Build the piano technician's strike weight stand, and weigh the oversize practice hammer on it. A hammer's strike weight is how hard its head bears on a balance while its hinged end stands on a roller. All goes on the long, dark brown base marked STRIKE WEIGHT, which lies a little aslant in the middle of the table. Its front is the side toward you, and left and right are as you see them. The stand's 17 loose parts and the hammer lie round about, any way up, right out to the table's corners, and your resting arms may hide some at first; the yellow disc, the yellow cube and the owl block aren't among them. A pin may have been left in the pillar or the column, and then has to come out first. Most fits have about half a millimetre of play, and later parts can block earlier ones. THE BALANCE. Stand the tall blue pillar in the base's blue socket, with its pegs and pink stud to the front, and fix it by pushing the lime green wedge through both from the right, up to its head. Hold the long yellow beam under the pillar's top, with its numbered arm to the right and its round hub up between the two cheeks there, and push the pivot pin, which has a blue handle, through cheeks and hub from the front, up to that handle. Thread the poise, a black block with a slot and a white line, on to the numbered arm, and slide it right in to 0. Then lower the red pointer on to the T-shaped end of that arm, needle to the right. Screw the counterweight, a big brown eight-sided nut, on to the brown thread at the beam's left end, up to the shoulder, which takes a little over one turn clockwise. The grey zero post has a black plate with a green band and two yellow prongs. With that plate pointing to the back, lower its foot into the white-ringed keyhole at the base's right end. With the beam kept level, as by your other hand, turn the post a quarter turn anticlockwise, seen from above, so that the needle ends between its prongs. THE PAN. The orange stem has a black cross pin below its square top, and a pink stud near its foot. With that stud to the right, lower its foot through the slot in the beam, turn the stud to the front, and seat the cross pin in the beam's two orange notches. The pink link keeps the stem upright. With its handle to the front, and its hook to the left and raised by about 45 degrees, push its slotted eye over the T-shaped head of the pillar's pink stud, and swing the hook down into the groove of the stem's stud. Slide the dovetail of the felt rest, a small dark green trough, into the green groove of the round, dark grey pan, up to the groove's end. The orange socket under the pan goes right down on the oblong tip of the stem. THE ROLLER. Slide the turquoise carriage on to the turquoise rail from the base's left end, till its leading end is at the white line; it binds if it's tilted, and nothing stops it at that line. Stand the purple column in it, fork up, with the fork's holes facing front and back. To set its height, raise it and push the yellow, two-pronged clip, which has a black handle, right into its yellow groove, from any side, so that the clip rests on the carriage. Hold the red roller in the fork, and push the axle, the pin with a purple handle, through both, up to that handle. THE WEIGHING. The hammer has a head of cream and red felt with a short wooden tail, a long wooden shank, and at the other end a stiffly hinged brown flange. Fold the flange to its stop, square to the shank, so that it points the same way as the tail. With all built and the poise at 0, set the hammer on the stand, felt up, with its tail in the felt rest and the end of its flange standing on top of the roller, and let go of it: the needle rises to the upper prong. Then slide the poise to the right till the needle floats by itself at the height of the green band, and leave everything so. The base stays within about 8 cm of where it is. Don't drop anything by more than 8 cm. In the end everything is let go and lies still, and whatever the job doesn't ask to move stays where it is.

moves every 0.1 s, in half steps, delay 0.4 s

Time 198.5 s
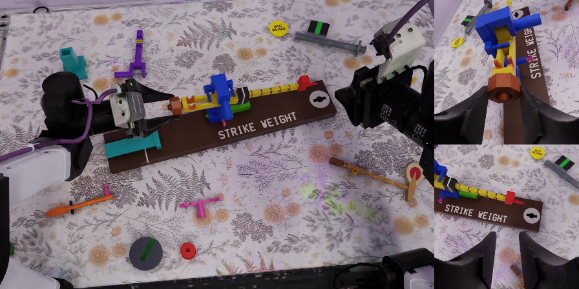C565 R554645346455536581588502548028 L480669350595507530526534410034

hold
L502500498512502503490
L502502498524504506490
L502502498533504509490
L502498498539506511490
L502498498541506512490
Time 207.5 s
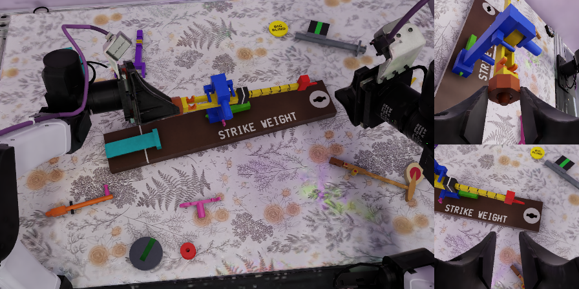C565 R554645346455536581588502548028 L480670350595512529530438427034

L505504490565502518500
L505504492565502518500
L503502492565502518500
L503504492565502518500
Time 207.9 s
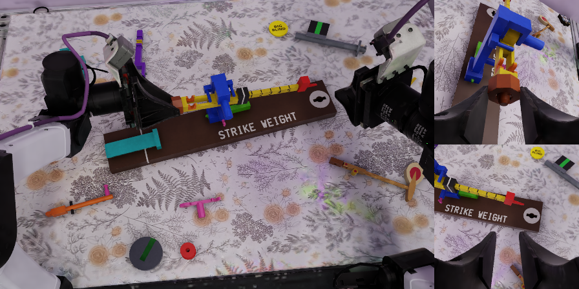C565 R554645346455536581588502548028 L480670350595510529530460414034

L503504492567502520500
L503504492567502520500
L503504492567502520500
L503504492565502520500
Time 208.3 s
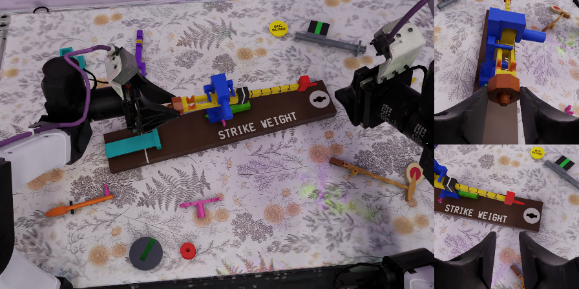C565 R554645346455536581588502548028 L481670350595509529530486406034

L503504494565502520500
L501504494565502520500
L501504494567502518500
L501504494569502518500
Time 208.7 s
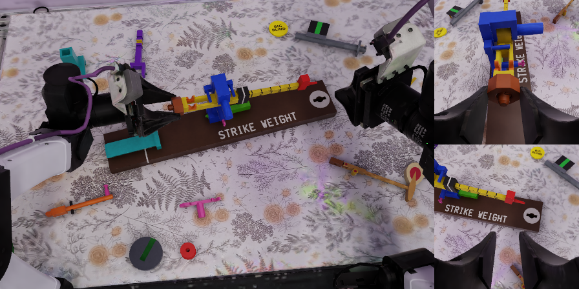C565 R554645346455536581588502548028 L481669350596508528527514405034

L500502496573504520500
L500500496577504521500
L501496494578506521500
L501494494580506521500
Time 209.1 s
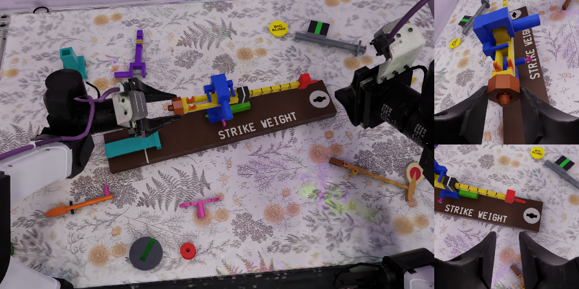C565 R554645346455536581588502548028 L481670350596508528523536410035

L501492494580506521490
L501492494582506521490
L501490494582506521490
L501490494579506519490
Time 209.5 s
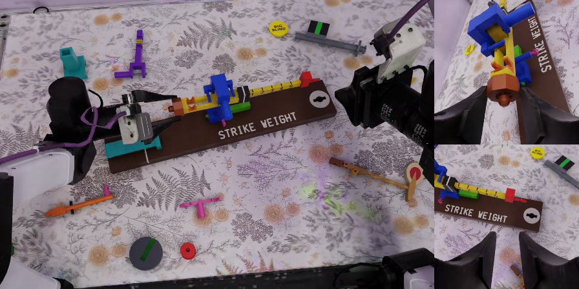C565 R554645346455536581588502548028 L481671350596508528518557420037

L501490494573506518490
L501490494557506513490
L501492494543504510504
L503494492534502507528
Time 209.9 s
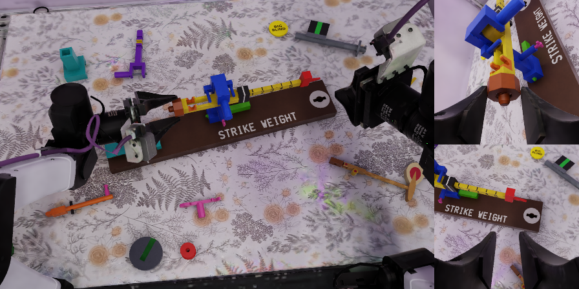C565 R554645346455536581588502548028 L481671350596508527512576436037

L503494492526502504528
L501502490516502503522
L501512488506500503500
L501516488
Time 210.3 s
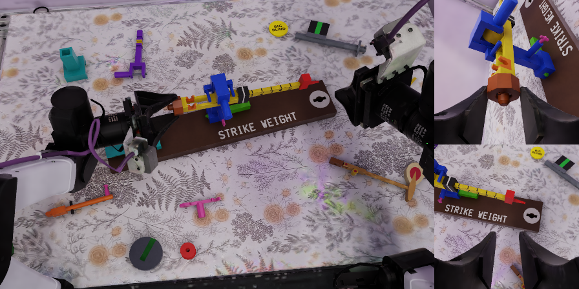C565 R554645346455536581588502548028 L481670351596508527506588452038

L501516490
L500508496
L498504500
hold
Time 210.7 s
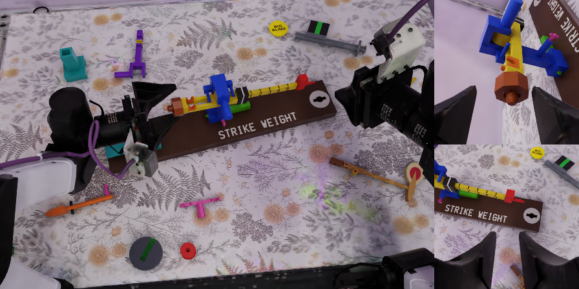C565 R554645346455536581588502548028 L481668351596506527505592461063

hold
hold
hold
R504496518497498494500 L478500494
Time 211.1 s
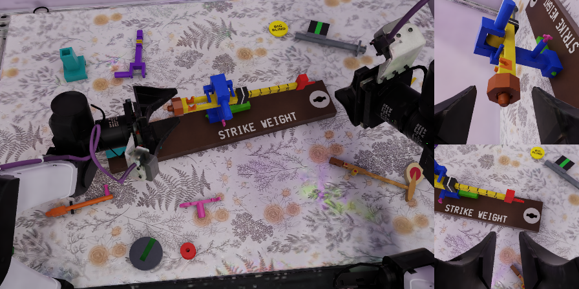C565 R554645346455536581588502548028 L481669350596507527504592461063

R507494539493494485500 L457498490
R515494584486488475507 L435492484
R520490614483480464507 L422482479500500502500
R530516637477472462508 L436470478492500499500
R536540642475464460500 L452468478480498498500
R541562632475460466500 L468468481462492493500
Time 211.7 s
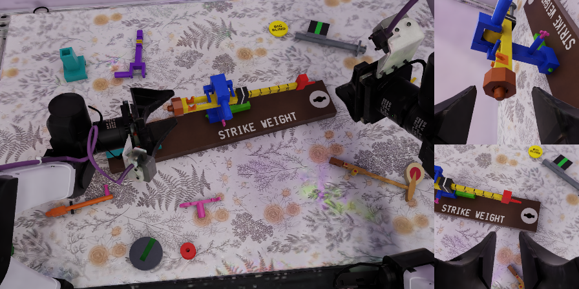C565 R555645349456539581588501548029 L478670350596507529505592460063

R543578626475458470500 L473462488451484490500
R544598612476456478500 L469442489433472482500
R548610600475456482500 L465430487418458477500
R547624584479458488500 L464426471400446467500
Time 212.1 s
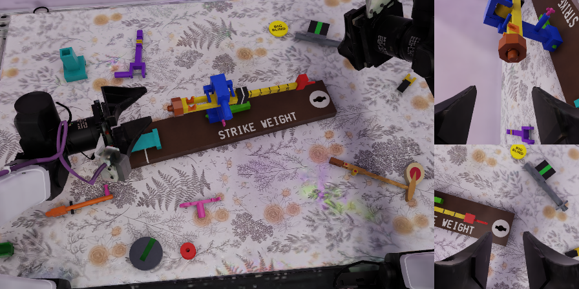C565 R560647375458556571583492555037 L467666348594509534507591458063

R544630574481460492500 L468428455389438460500
R534628553482464498500 L471440441388436454500
R526620542484466501500 L473448435390434450500
R502600528488472505500 L480462434402442453500
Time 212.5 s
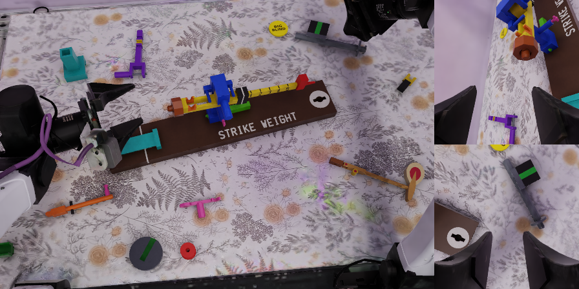C565 R569663398455569557572490569037 L463658346590512542519577438063

R480582520492476505500 L485470438413448456500
R465556509493484507500 L488478451435458464500
R461534507495488508500 L491482461448466471500
R468512503499492506500 L494484475468478481500
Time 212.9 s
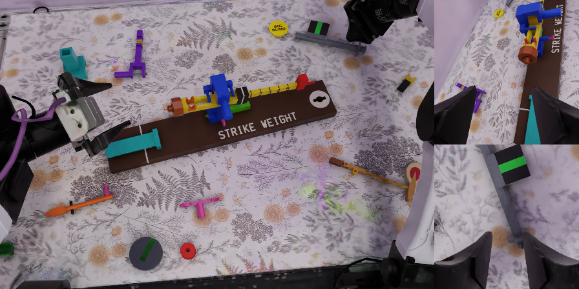C565 R577685410451575545562494578037 L458647338578519560550539423063

R468498503501492506500 L497480488481486488500
R472494500501492506500 L498478496493492493500
R476496496499494506500 L500474498498496496500
R478496494497494506500 L500470500
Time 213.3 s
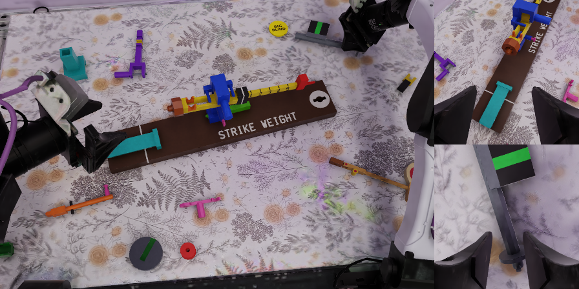C565 R577696413449576540558497581037 L456646330568527568569506428063

R480496494497494506500 L502468500
R480496494497494506500 L502472500
R484498495498496504500 L502482500
R491502493 L500494498
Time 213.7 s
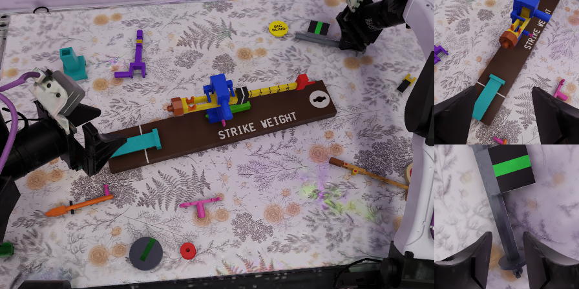C565 R575696414449576540558496582037 L456648329566531568572499431063

R497506492
R503506494
R504506496
R504504498
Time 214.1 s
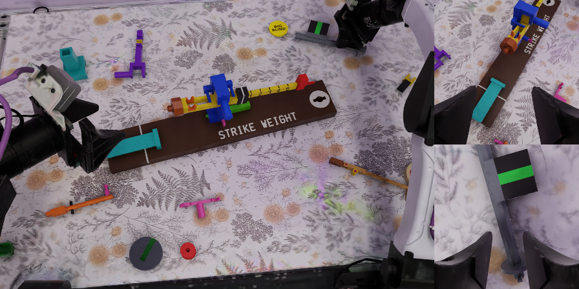C565 R573694414446574540556496583037 L456644329566529569572499431063

hold
hold
hold
R494510505
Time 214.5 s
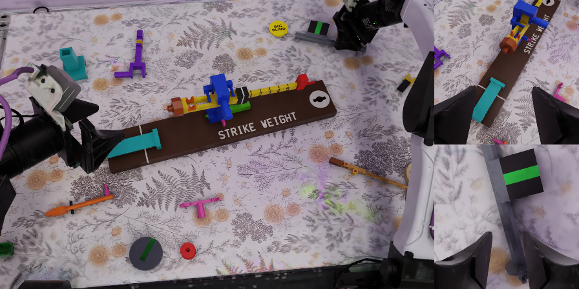C565 R572695413446575538556498583037 L456644329566529569572499431063

R487520511498500500500
R487524513
R485524515
R483518509
R485510513
R489504515
R492506517
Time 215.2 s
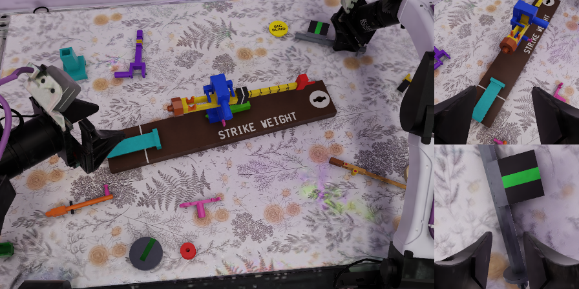C565 R572698414445575537555499584037 L456644329566529569572499431063

R494506518
R494506518504504500500
R494504518504504500500
R495500516504506500500
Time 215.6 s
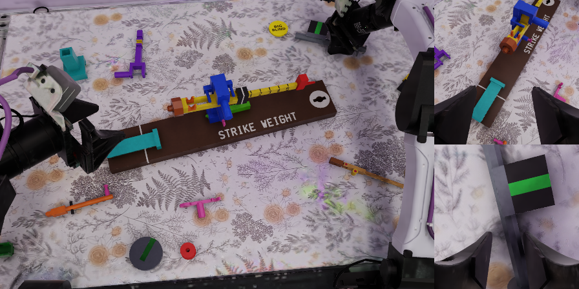C565 R569701414445575535554500584037 L456644329566529569572499431063

R495500516504504500500
R495500512
R495502510
R497500510
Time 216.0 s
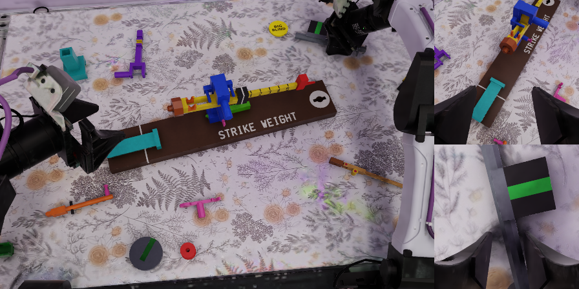C565 R569702415444575535554500584037 L456644329566529569572499431063

R497500510
R497502508500504500463
R499502506500504498463
R502500504500504498476
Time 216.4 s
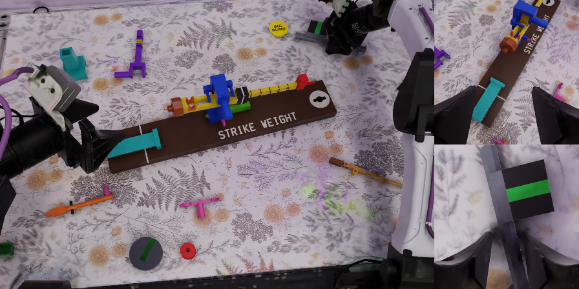C565 R569702415444575536554499584037 L456644329566529569572499431063

R502502500500502498485
R504500500500502498485
R504502500500500498485
R504502498
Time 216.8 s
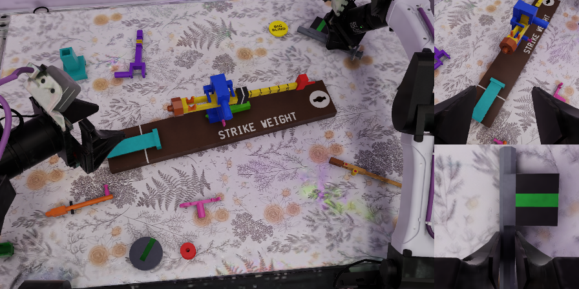C565 R568702416444574537555499584016 L456644329566529569572499431063

R504502498
hold
R504502498
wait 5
R502482498
R502462498
R483430488
R464398479
R432370456500496500490
R403332437502494502490
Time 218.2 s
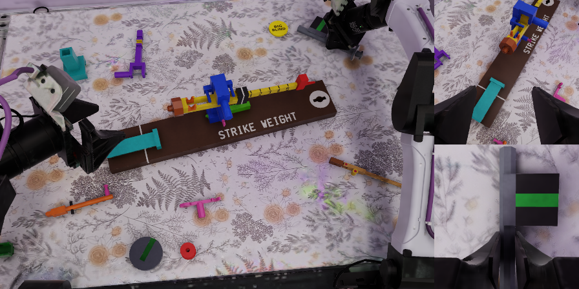C565 R568702416445575537555499583016 L456644329566529569572499431063

R386298420506494503490
R386292404508494505490
R400316385503498506490
R415346374497500506490
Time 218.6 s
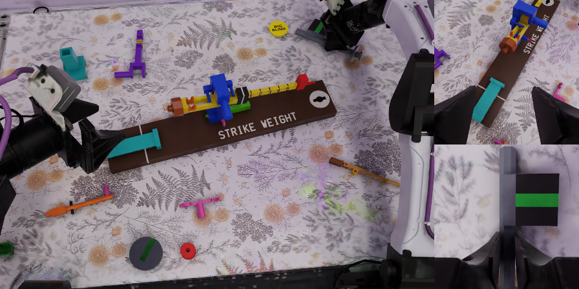C565 R564698413447578533555501584016 L456644329566529569572499431063

R426370361494502505490
R432378356494502503490
R439384342495500506490
R444386335497500506490
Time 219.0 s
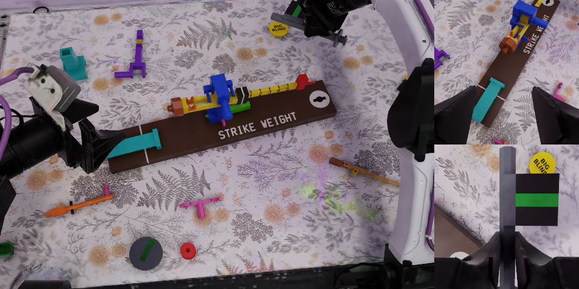C565 R546672401445577534549497587016 L456644329566529569572499431063

R457400326497500506490
R465414322497502506490
R478446317497502508490
R486470314497502508490
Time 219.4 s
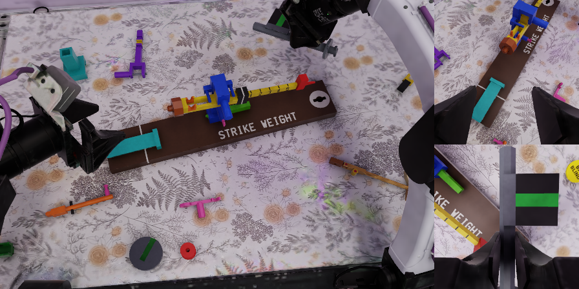C565 R535657380445578530547499588016 L456644329566529569572499431063

R495514327497502508490
R495540349501502510490
R492584389503502512490
R485612422505504512490
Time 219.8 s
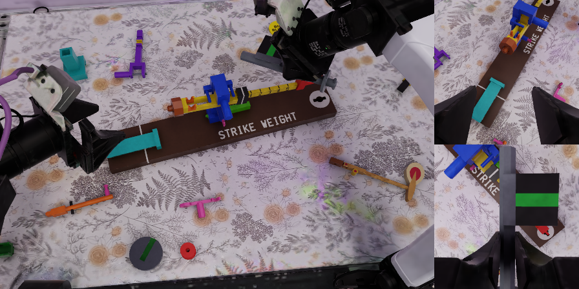C565 R529647353444578528543499590016 L456644329566529569572499431063

R475626464507504515490
R467626489511504517490
R463610511514506519490
R460594519516504521490
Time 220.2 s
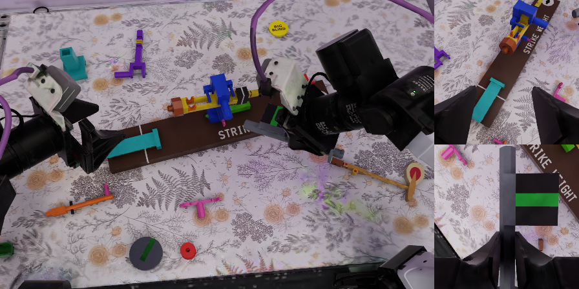C565 R530659325444580522540503591016 L456644329566529569572499431063

R460570525518504522490
R461558529516504519490
R466542527513502517490
R470526525511502517490
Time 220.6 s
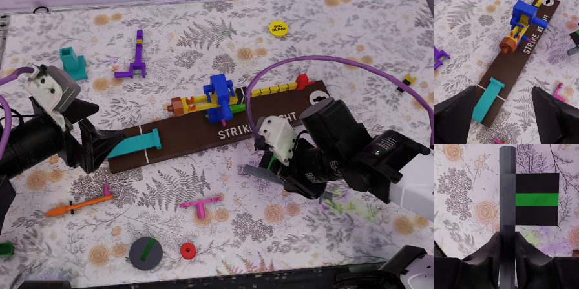C565 R531685317446582520541505591016 L456644329566529569572499431063

R472504524511502515490
R474490522509502515490
R479484516507502513490
R483486513505502510490
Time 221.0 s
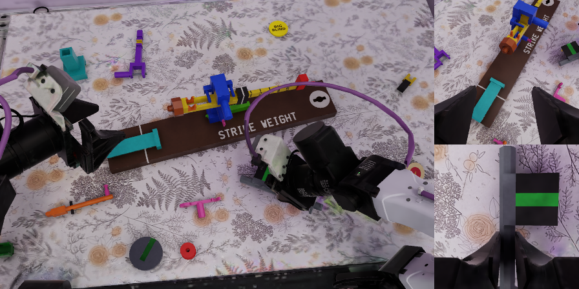C565 R530699317443579522541504591016 L456644329566529569572499431063

R485490507501502508490
R488490505501502506490
R490492503
R492494503
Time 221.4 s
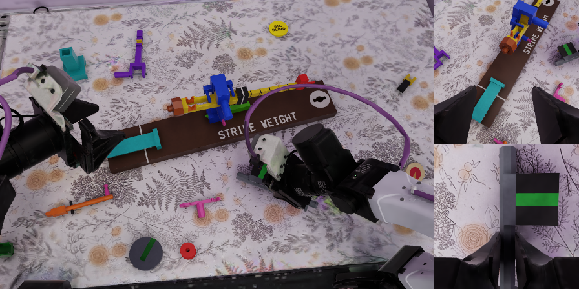C565 R528699319441577525541501591016 L456644329566529569572499431063

R494496501
R496496500
hold
hold
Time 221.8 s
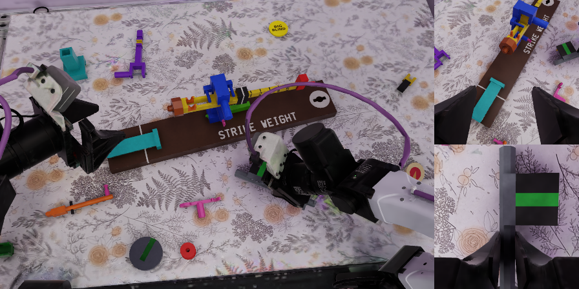C565 R527699320440575527542502591016 L456644329566529569572499431063

hold
hold
R500504502
R500510502
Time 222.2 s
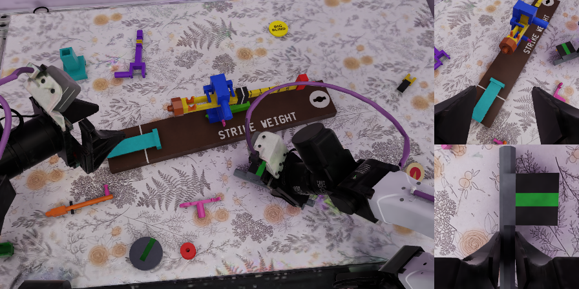C565 R527698320439575527542502591016 L456644329566529569572499431063

R500514502
R500520500
R502522498
R502524498
R502518498
R500512498
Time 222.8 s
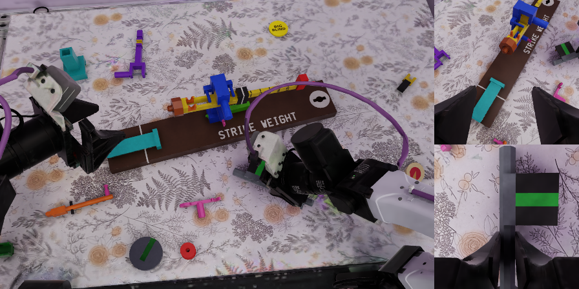C565 R526699321439574527542502591016 L456644329566529569572499431063

R502508498
R502506498
R504508496498500500514
R504508496498500500513
